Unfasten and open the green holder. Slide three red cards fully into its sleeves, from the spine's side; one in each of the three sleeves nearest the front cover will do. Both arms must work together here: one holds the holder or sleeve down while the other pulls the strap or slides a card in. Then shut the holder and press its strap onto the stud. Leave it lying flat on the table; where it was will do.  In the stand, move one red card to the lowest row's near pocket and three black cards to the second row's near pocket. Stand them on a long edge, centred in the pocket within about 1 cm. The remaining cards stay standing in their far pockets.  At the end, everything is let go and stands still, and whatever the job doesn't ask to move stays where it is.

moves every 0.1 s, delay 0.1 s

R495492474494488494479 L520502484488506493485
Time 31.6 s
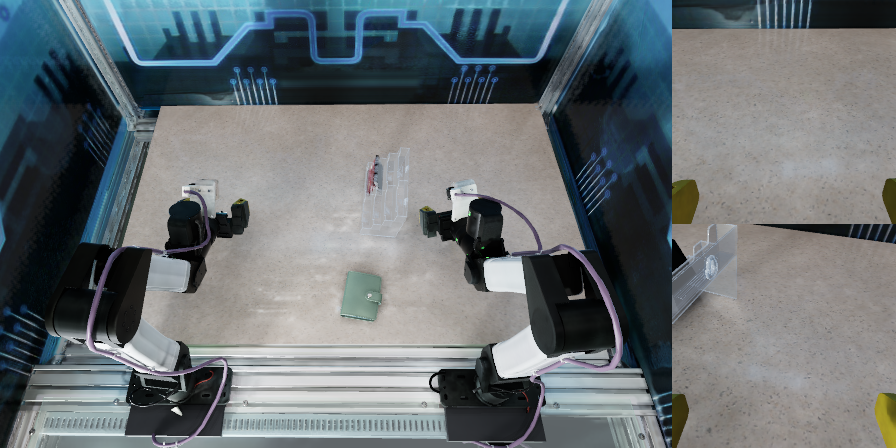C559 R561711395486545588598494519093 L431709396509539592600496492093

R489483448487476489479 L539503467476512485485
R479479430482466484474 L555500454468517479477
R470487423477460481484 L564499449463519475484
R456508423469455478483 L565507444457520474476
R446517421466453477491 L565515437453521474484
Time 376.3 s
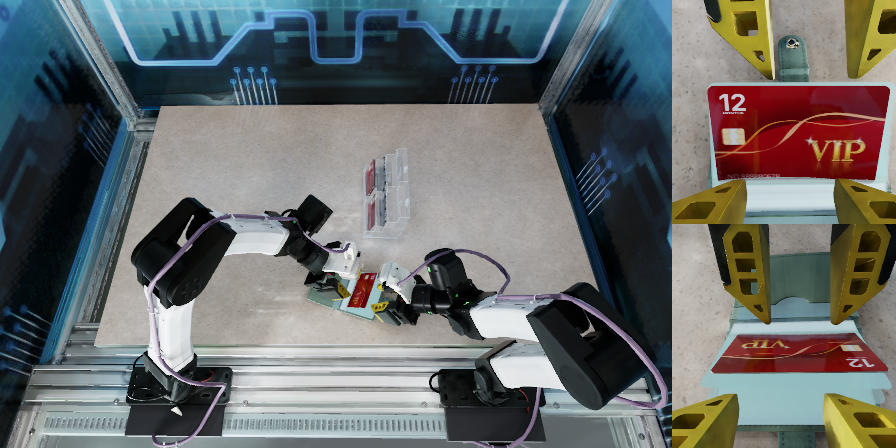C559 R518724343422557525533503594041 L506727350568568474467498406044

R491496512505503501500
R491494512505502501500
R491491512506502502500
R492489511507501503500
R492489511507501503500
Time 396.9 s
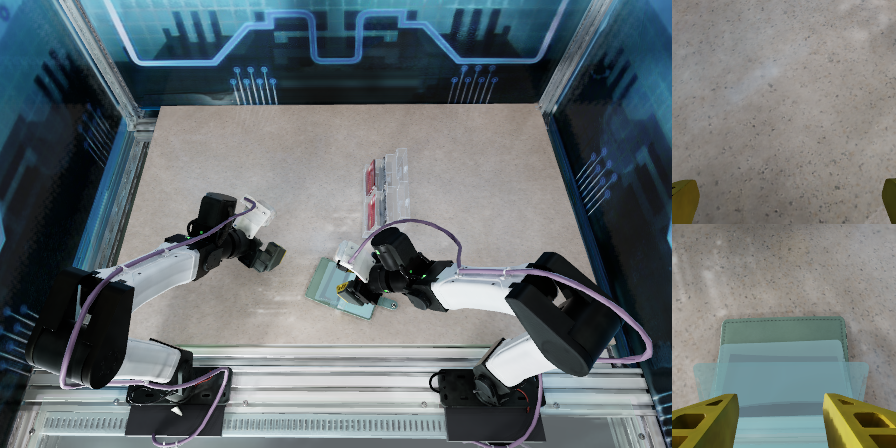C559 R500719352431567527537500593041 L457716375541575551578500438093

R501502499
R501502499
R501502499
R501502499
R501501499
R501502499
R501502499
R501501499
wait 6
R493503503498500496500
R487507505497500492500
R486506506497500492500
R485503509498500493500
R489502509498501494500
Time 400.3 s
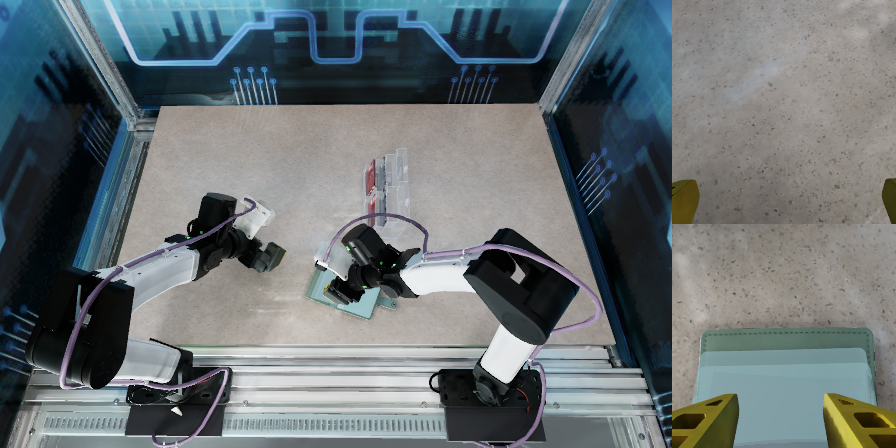C559 R493727354440577522536500593041 L457716375541576551578500438093

R499499501
hold
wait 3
R499501501
R498503501
R497504501
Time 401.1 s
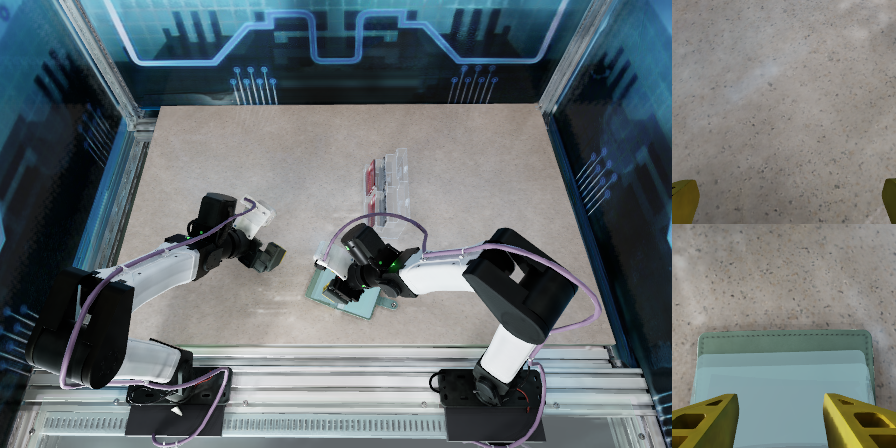C559 R493727354441577523536500593041 L457716375541576551578500438093

R497506501
R498505501
R500505500
R502504499
R502504499
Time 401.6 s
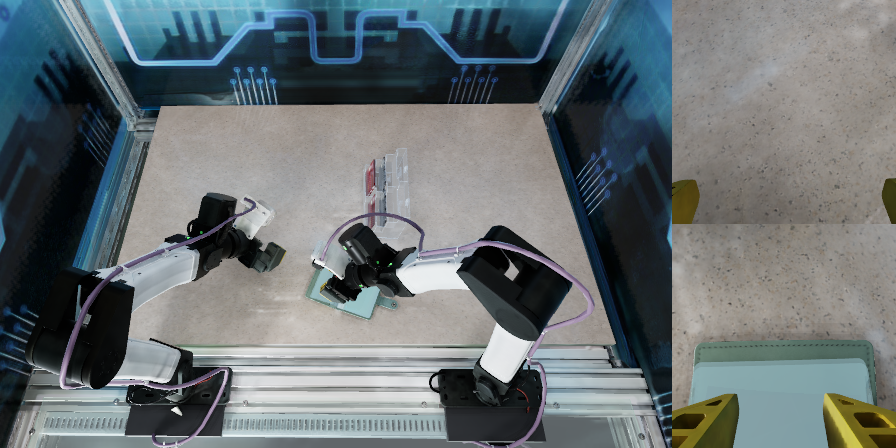C559 R492727355440577523536500593041 L457716375541576551578500438093

R502504499
R502504499
R502504499
R503503498
R503503498
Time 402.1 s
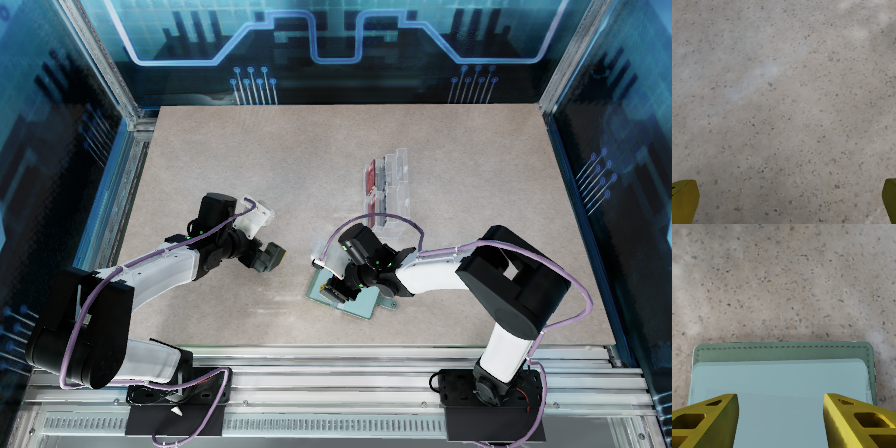C559 R492727355440576523536500593041 L457716375541576551578500438093

R503503498
R503503498
R503503498
R503503498
R503503498
R503503498
R503503498
R502502498
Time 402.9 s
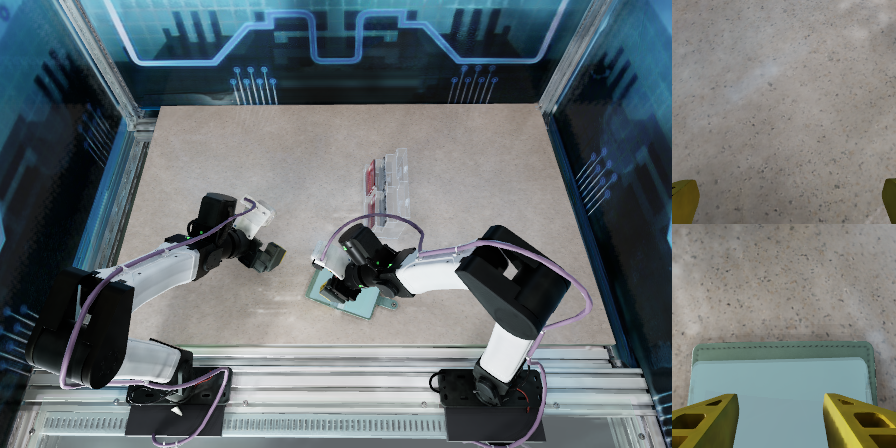C559 R492728355440576523536500593041 L457716375541576551578500438093

R502502498
R502502498
R502502498
R502502498
R502502499
R502502499
R502502498
R502502498
R503493498
R503484498
R509473496
R513464495501500501500
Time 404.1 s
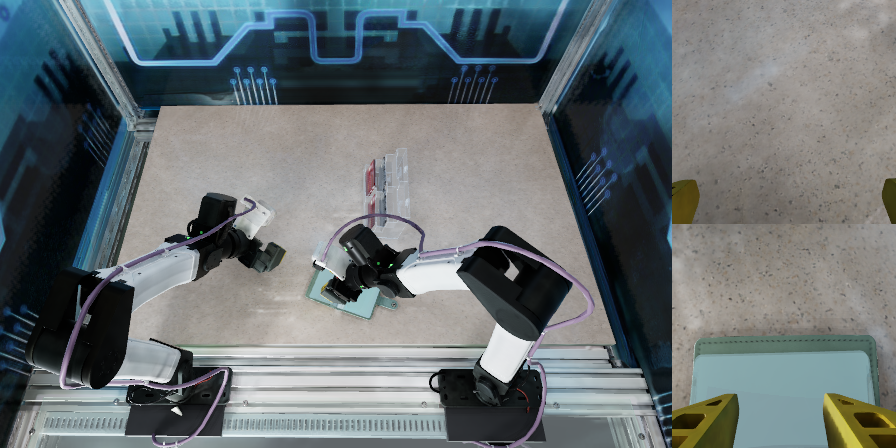C559 R493728354441578522536501593041 L457716375541576551578500438093

R519454494503500505488
R524448494505500507488
R516458498505500507493
R503470501504498507500
R494482501502497506500
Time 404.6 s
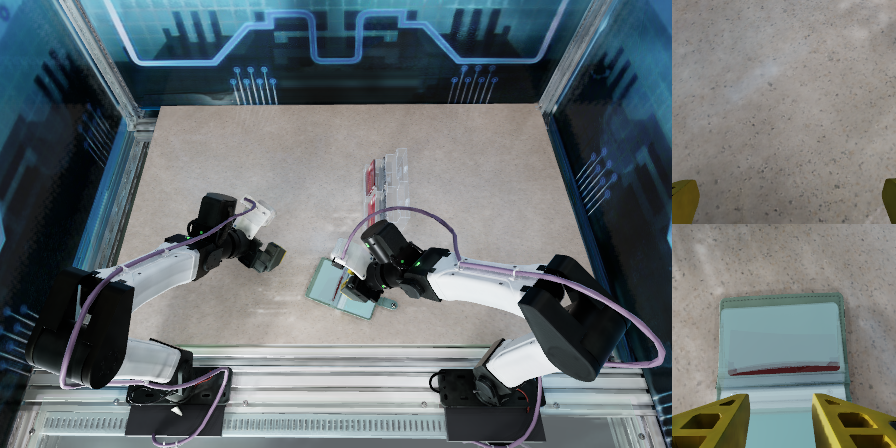C559 R503717350443578524539500592030 L457716375541576551578500438093

R493485502502497505500
R491483504503498506500
R490482505503498507500
R490482506504498507500
R491482506504499506500
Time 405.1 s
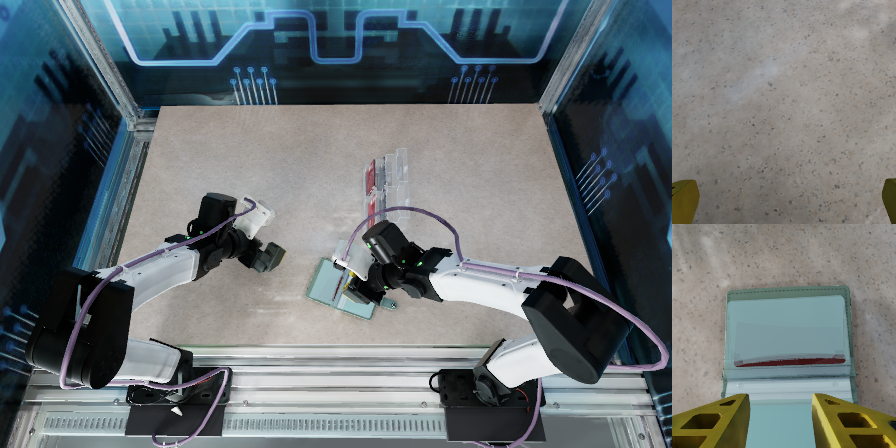C559 R504717349443579522537501593030 L457716375541576551578500438093

R491484507504499506500
R492486507504500505500
R493490507503500504500
R494491506503500503500
R495493505502500502500
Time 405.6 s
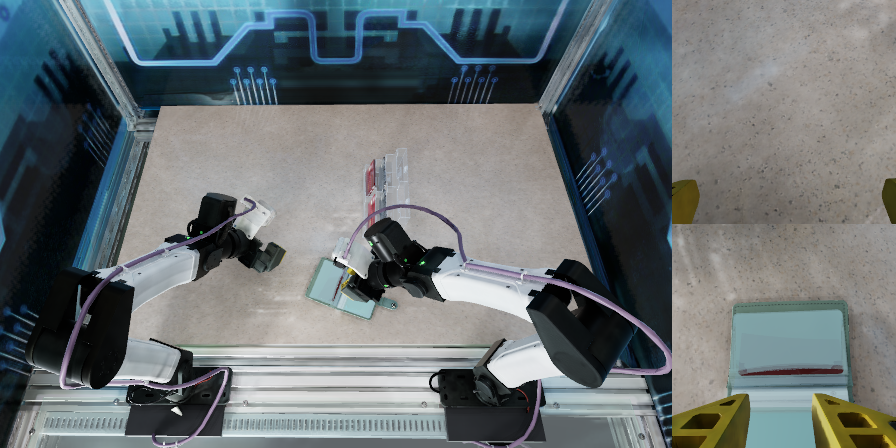C559 R502714350439576523536501593030 L457716375541576551578500438093

R498496503
hold
hold
hold
R501485509500502499500
R502469517501504498500
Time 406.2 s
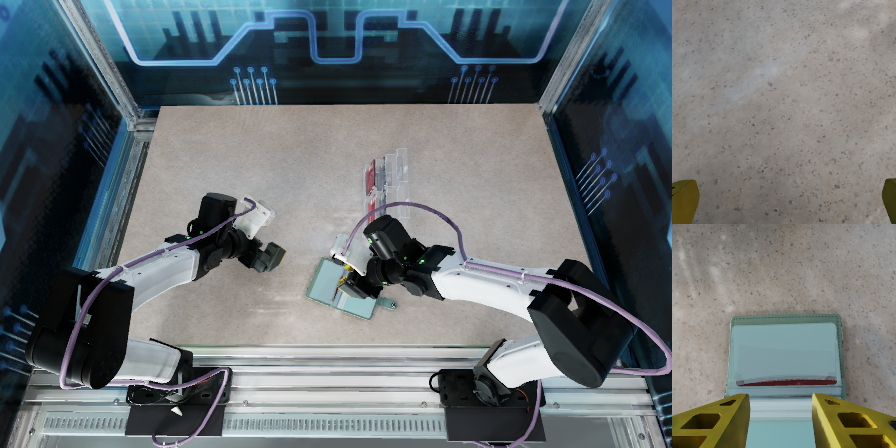C559 R501712351438575524536500593030 L457716375541576551578500438093

R507469540504519492500
R517484554505534484500
R527506565504547476500
R534523571502556472500
R538528573503559471500
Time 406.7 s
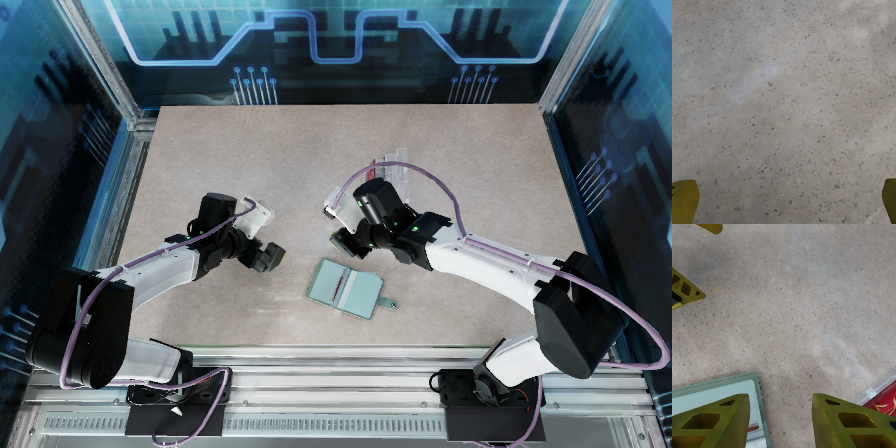C559 R499696373451572549561488578030 L457716375541576551578500438093

R540523571506561471500
R541518569508561472500
R543516566509561471500
R546521554506550474500
R549527543503539476500
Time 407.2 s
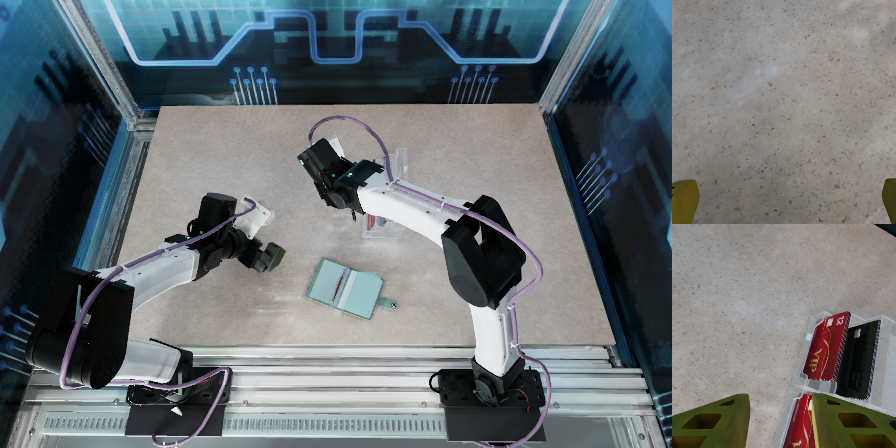C559 R502698406509572569592467522030 L457716375541576551578500438093

R552533530499526479500
R545535527497516483500
R533532511496509485500
R521526501496505487500
R514520494496503488500
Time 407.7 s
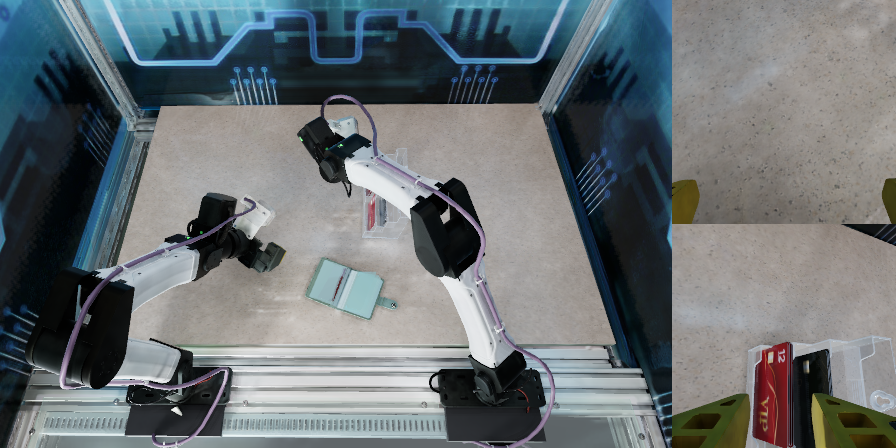C559 R513704421533568565591459497030 L457716375541576551578500438093

R511519493496502488500
R510519493496502489500
R510519493496502489500
R509517493496502490500
R507512493497501492500
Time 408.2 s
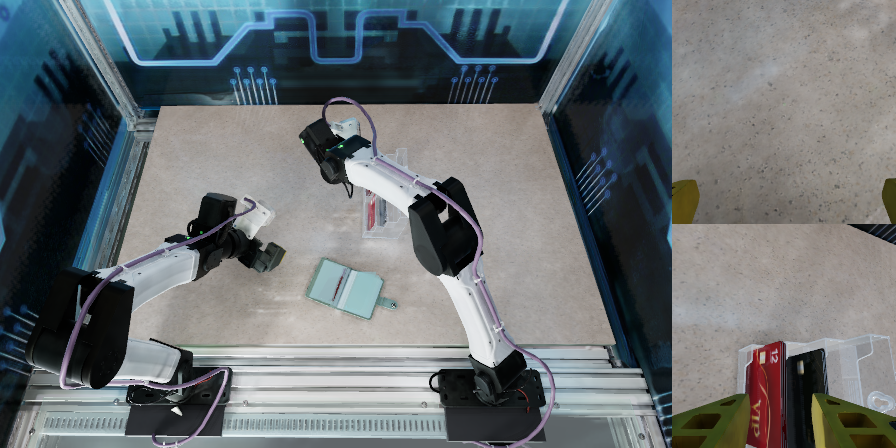C559 R515707422537567564589455496030 L457716375541576551578500438093

R504504495499501495500
R501499497
hold
hold
hold
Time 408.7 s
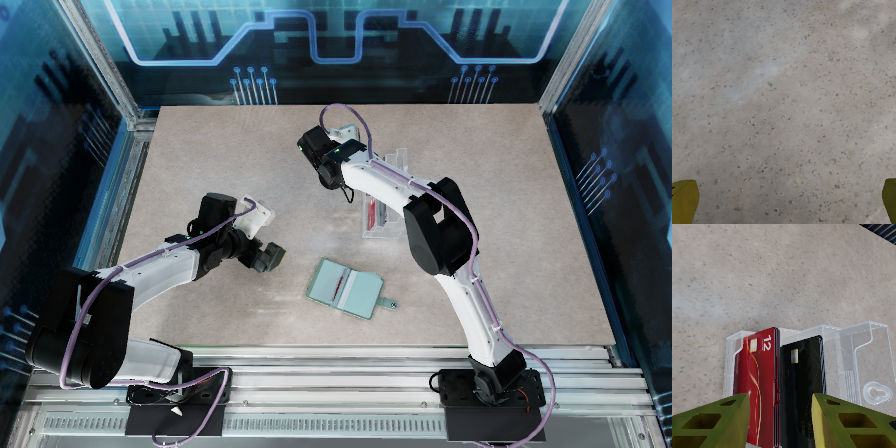C559 R517708420542566563586449496030 L457716375541576551578500438093

hold
R504506499500499501500
R508510498
R511513497
R507502501502498503500
R502494506504498505500
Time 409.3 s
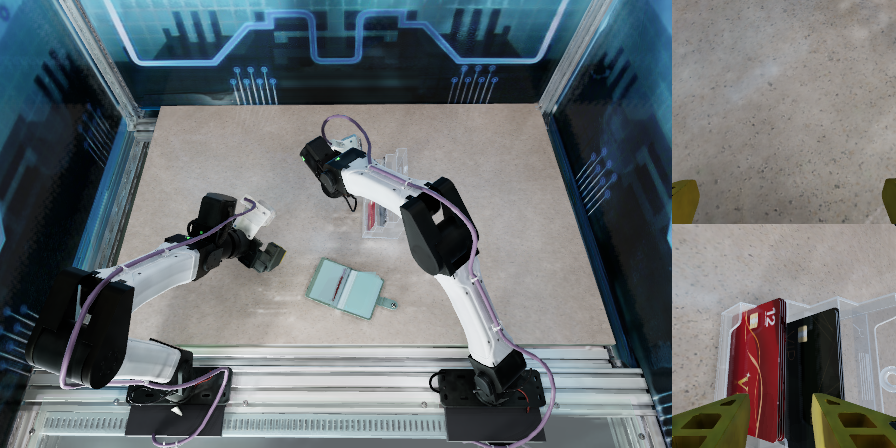C559 R519716417544567560584445499030 L457716375541576551578500438093

R501490508505499506500
R501489509505499506500
R502490507505500505500
R502492507504499505500
R501493506504499505500
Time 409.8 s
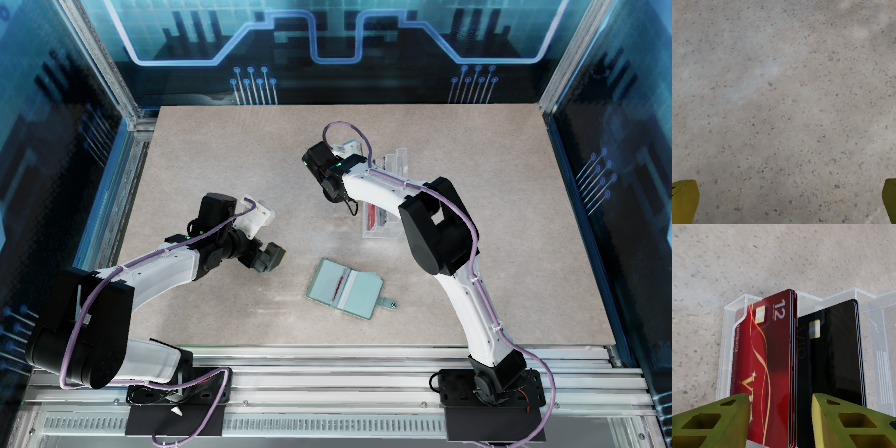C559 R519718417544566561584446499030 L457716375541576551578500438093

R501492506504499505500
R501490506504500505500
R501488506503500505500
R502488506503500504500
R502488506503500504500
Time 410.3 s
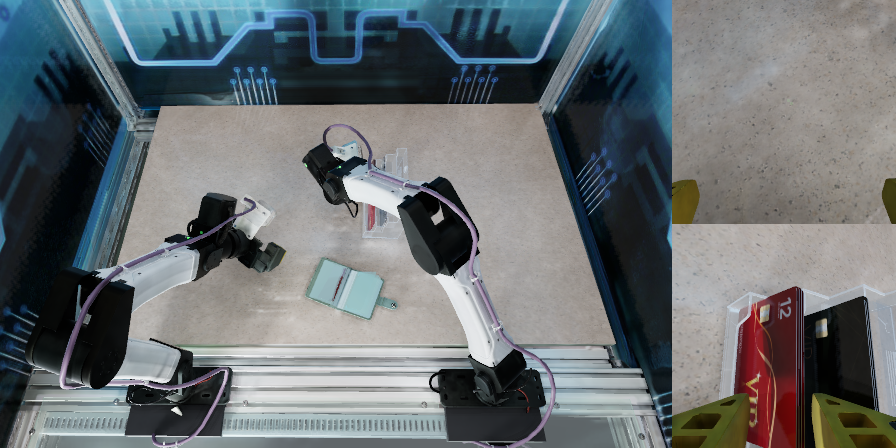C559 R519720417543566561584446499030 L457716375541576551578500438093

R502488506503500504500
R501489505503500504500
R501489503502499503500
R500491502501499503500
R498495501
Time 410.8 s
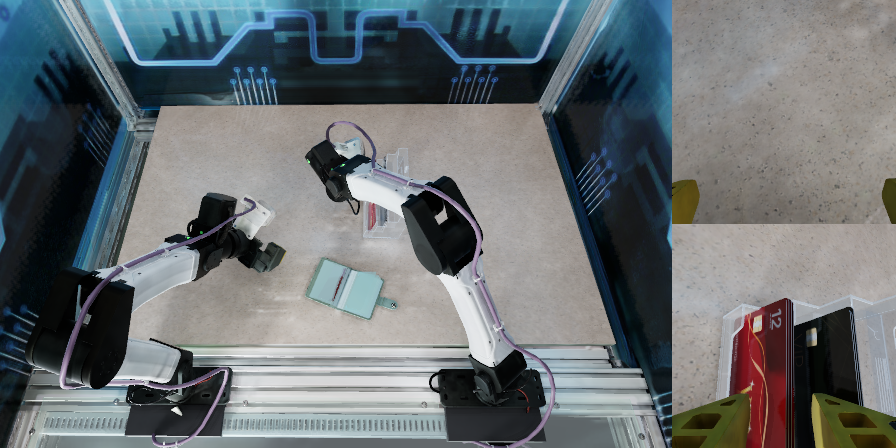C559 R520717419542566563586448497030 L457716375541576551578500438093

R497500500
R497503499
R498503499
R499503499
R499502499
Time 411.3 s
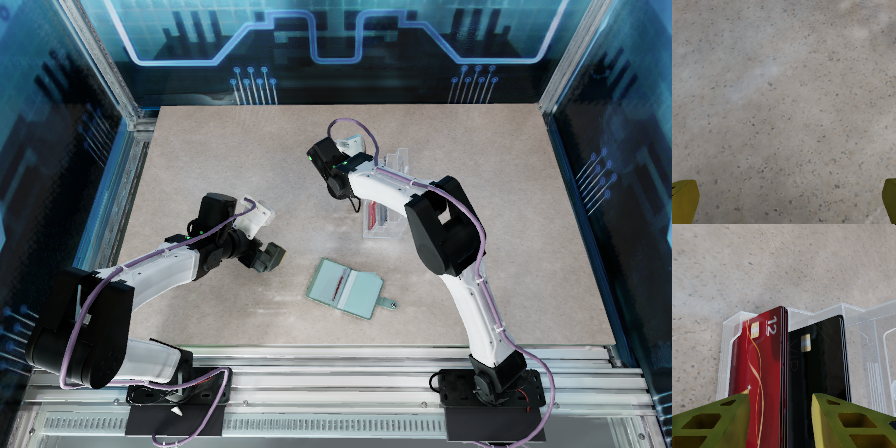C559 R520716419540566563586450498030 L457716375541576551578500438093

R499502499
R499502499
R500502499
R500502499
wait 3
R501502500
R501502500
hold
hold
R500502500500500499490
R500502500500500499490
R501501500500500499494
R501502500
hold
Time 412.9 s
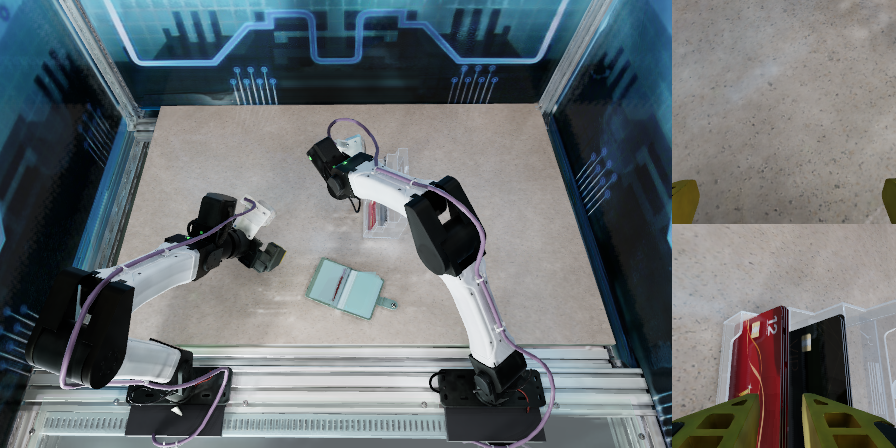C559 R520716419540566563586450498020 L457716375541576551578500438093

hold
R501501500500500499493
R501501500500500499493
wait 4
R501503500
R501506500
R501508500
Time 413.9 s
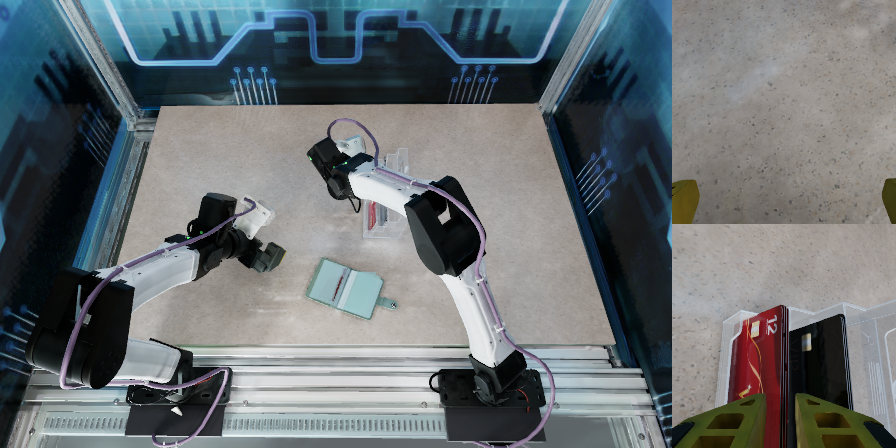C559 R520716419540566563586450498013 L457716375541576551578500438093

R500509501
R500507501
R500507500
R500507500
R500507499
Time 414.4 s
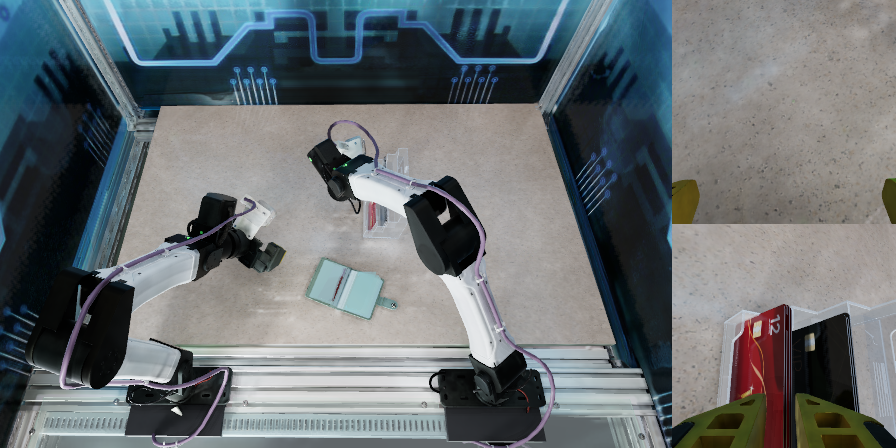C559 R520717419540566564587450497013 L457716375541576551578500438093

R501506500
R501506500
R501506500
R500506499
R500503500
R499503499
R500503499
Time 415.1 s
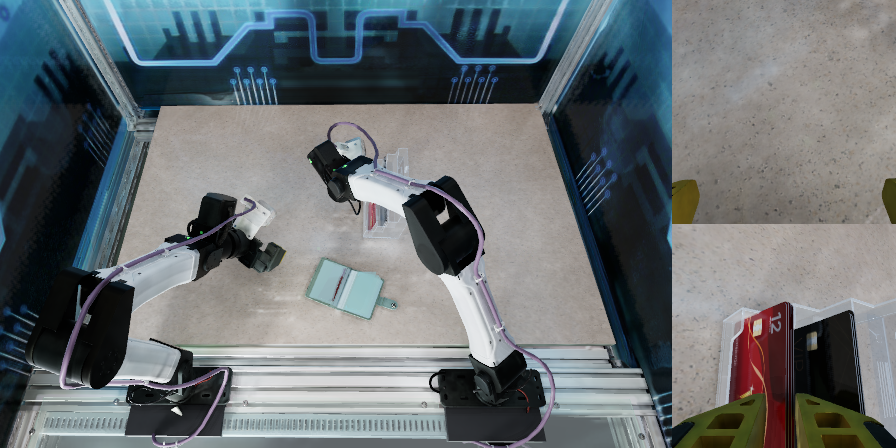C559 R520718419541565564586449497013 L457716375541576551578500438093

R499502499
hold
hold
R499502500
R499504500
R499503500
R499503500
R499503500
R499503499
R499503499
R499503500
R499503500
R499503499
R499503499
R499503499
R499502499
R499502499
R499502499
R500502499
R500502499
R500502499
R499502499
R500502499
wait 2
R499499499
R499496499
R500494499
R500491499
R500491499
R500491499
R500491499
R499491500
R499491500
R499491500
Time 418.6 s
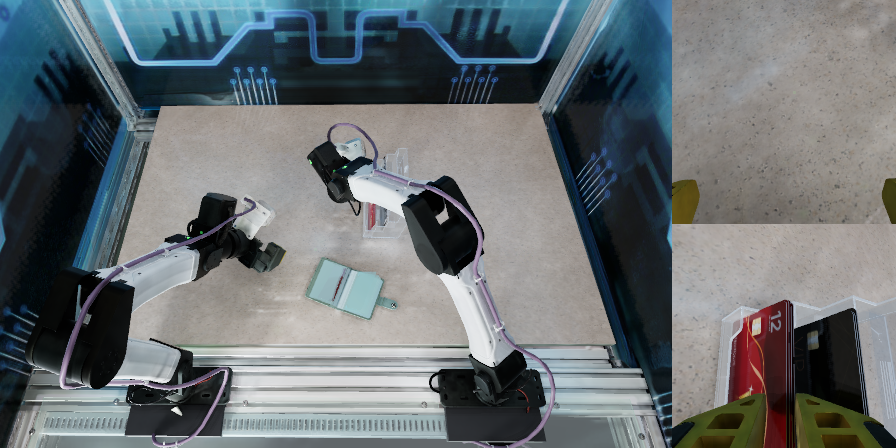C559 R520719419541566563586449497013 L457716375541576551578500438093

R500491500
R500491501
R501491502
R501491502
R501491503503501500500
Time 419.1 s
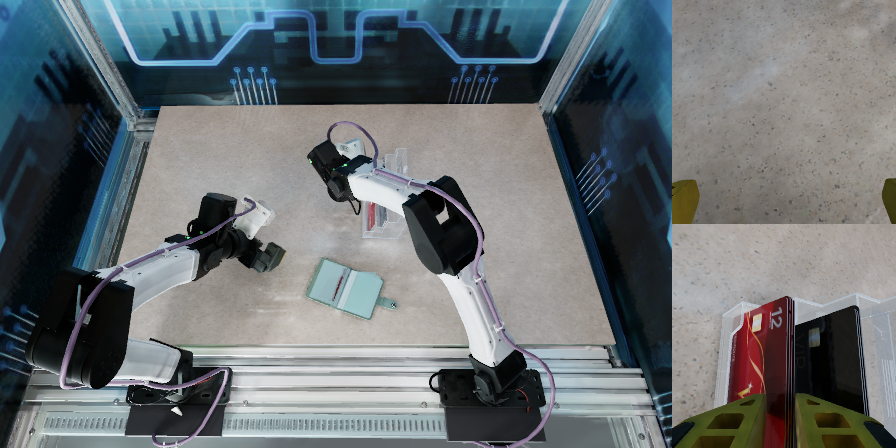C559 R520719419540567562586449499013 L457716375541576551578500438093

R501491503503501500500
R501492503503501500500
R501492503503501500500
R500492503503501500500
R500492503503501500500
R501492503
R501494502
R501494501
R501495501
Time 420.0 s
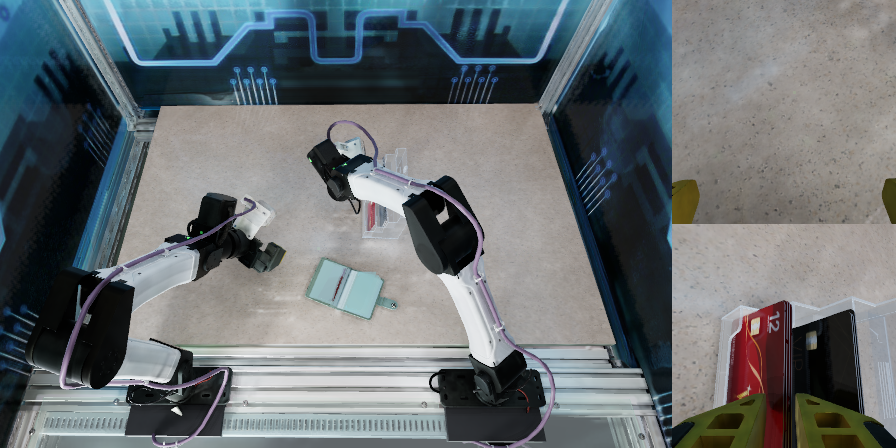C559 R520718419540567562586449499013 L457716375541576551578500438093

R501496501
R500497500
hold
hold
hold
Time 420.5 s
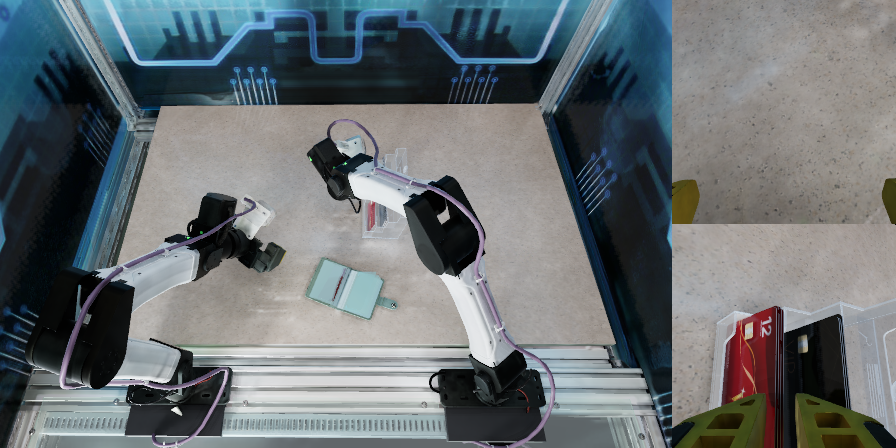C559 R520717419541566563586449498013 L457716375541576551578500438093

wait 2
R499501500
R498501499500500500495
R498501499500500500495
R498501500
R498501500
R498501500
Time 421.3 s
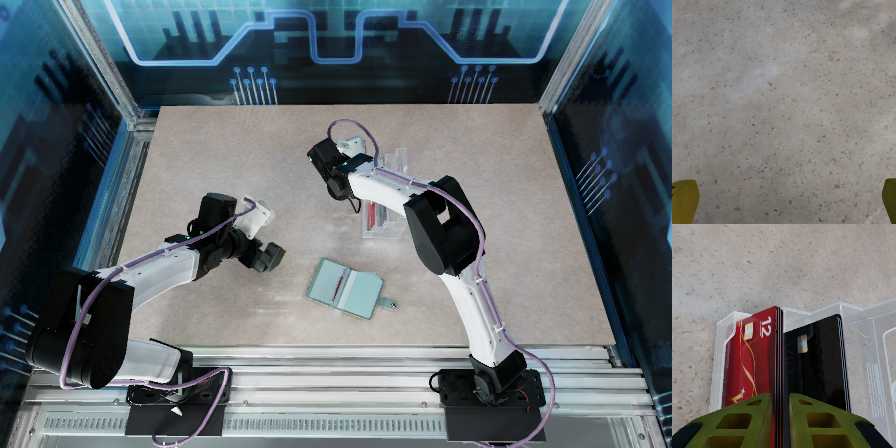C559 R520717419541566563586449497008 L457716375541576551578500438093

R498501500
R498501500
R498501500
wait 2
R500502500
R500503500
R500503500
R501503499
R501503499
R501503499
R501503499
R501503499
R501503499
R501503499
R501503499
R501503499
R501503499
R501503499
R501503499
R501503499
R500503499
R501503499
R501503499
R501505499
R501506499
R501508499
R501510499
R501509499
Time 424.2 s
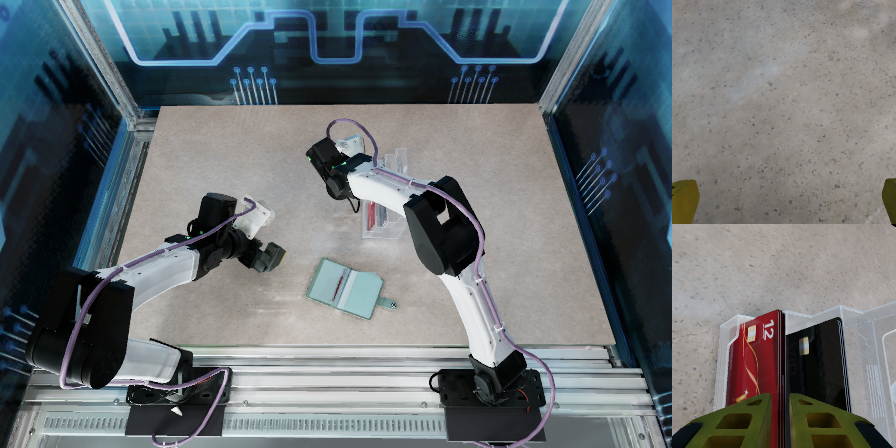C559 R520716419541566564586450497008 L457716375541576551578500438093

R500509500
R500508500
R500507500
R500507500
R500507500
R499506501
R499505502
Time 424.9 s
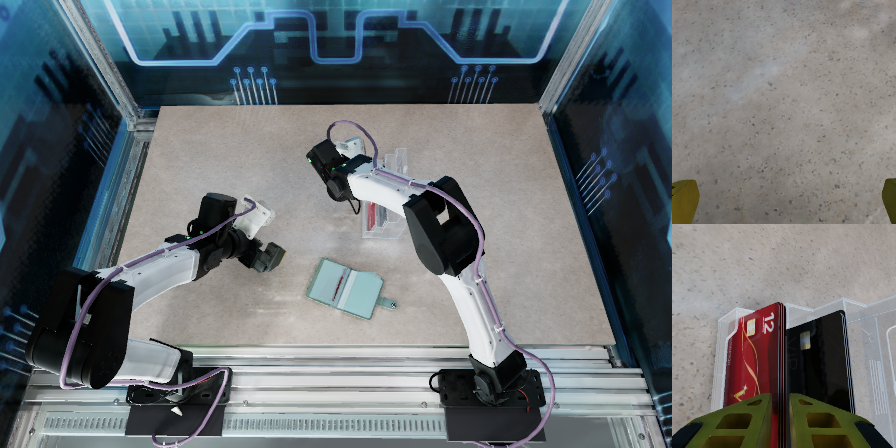C559 R520717419541566563586449498008 L457716375541576551578500438093

R498503502
R499502502
R499502501
R499502501
R499502500
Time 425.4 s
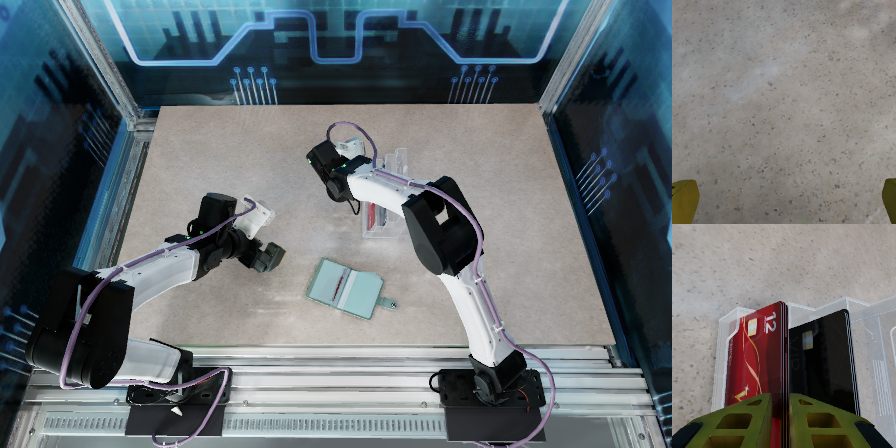C559 R520718419541565563586449497008 L457716375541576551578500438093

R499502500
R499502500
R499502500
hold
R499502500
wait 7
R499501500499500501492
R499501500499500501492
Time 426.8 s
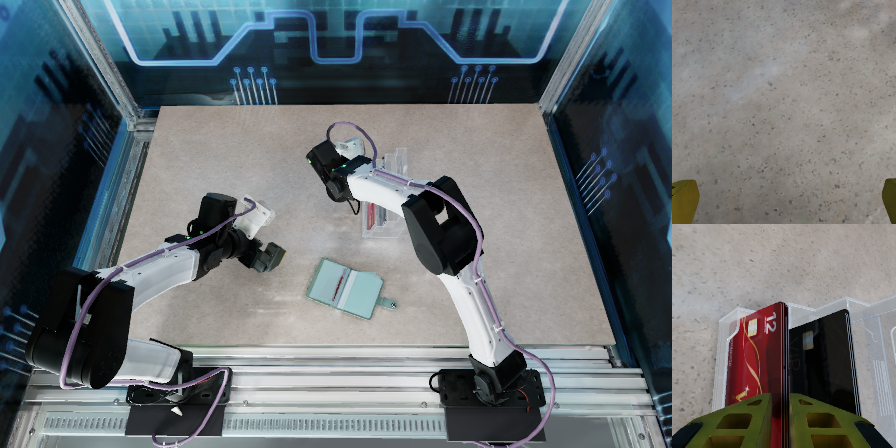C559 R520718419541565564586449496005 L457716375541576551578500438093

R499503499
R500503498
R500503498
R500503498
R500503498
R499503498
R500503498
R500502498
R500502498
R499502498
R499502499
R499502499
R499502499
R499502499
R500502499499500500514
R500502499499500500506
R501502499
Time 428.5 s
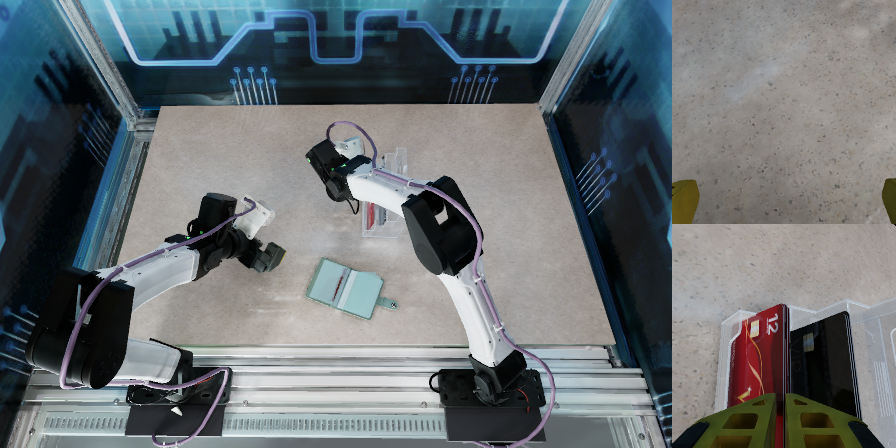C559 R519718420541565564586450496006 L457716375541576551578500438093

R503501498
R502502498
R501502498
R501502498
R501502498
R502502498
R502502498
R502502498
R501502498
R501502498
R502502498
R502502498499499499496
R502502498
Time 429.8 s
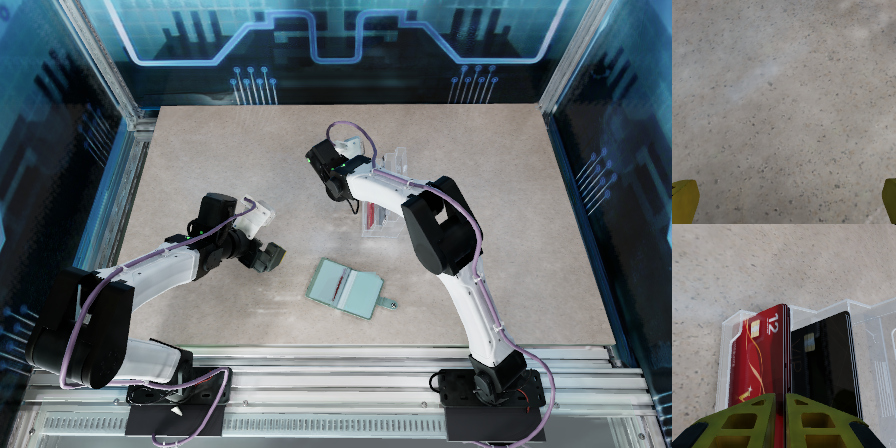C559 R519718420541565564586450496002 L457716375541576551578500438093

R501502497
R502503497
R502503497
R501503497
R501503496
R501503496
R501503497
R501503496
R501503496
R501503497
R502502497498499500514
R501501497498499500506
R501500496
R503497497
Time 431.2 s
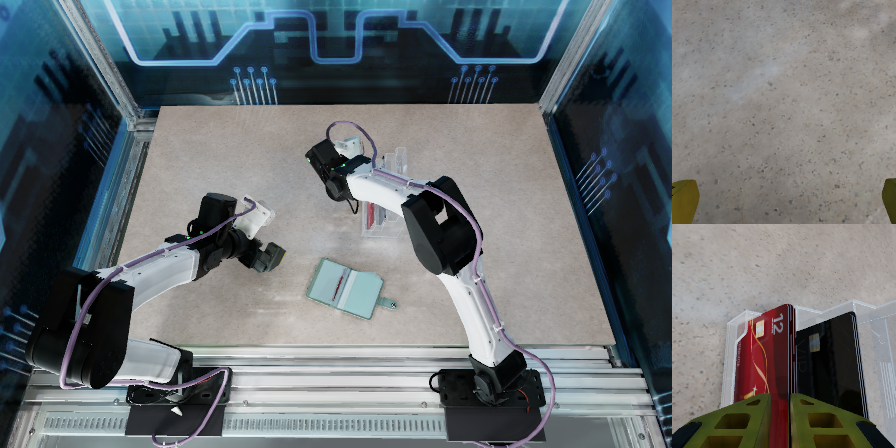C559 R519718420540565564587451496006 L457716375541576551578500438093

R503494497
R503491497
R502491497
R502491496499499499505
R502491497499499499505
R503491497
R503491497
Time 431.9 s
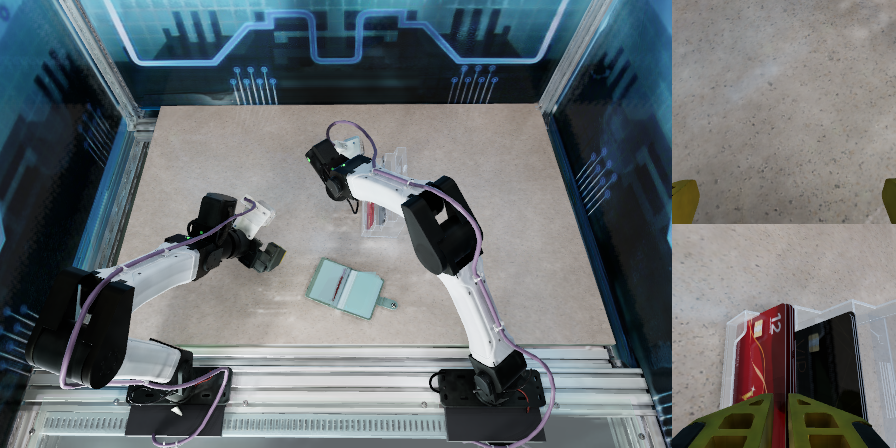C559 R519718420540566564587451497006 L457716375541576551578500438093

R503490497
R503491497
R503491497
R503491497
R503492497
R502492498
R502492500
R502492502
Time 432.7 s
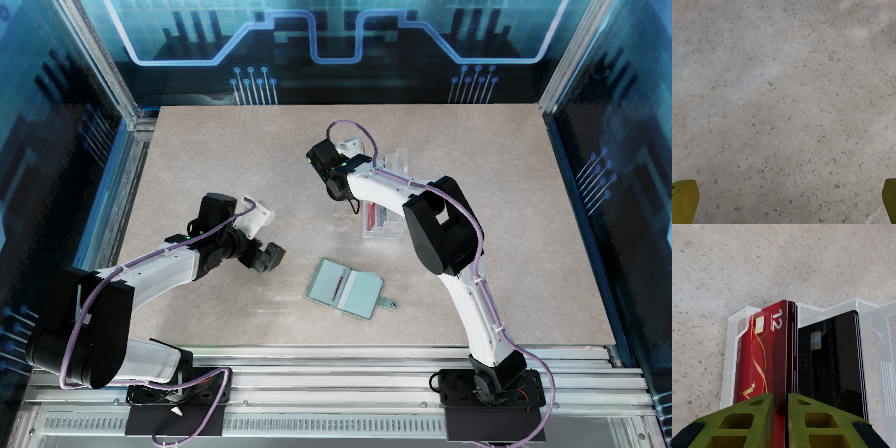C559 R519718419539568562587450499006 L457716375541576551578500438093

R502492503503501499500
R500492503503501500500
R500492504503501500500
R501492504503501500500
R500493504503501500500
R500493504503501500500
R500493504503501500500
R500493504503501500500
